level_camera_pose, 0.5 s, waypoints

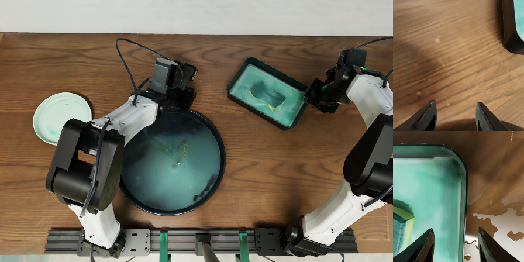R 392 717 367, -3 96 26, 84 17 -51, 35. L -9 707 389, 48 73 48, 83 -21 -51, 32. Camera 788, 2 94 34, 100 -2 0
R598679342497596526584517449035 L498677347548573548583479449032

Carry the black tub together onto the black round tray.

R600678342499596528583517446034 L528681357548572550582482446033
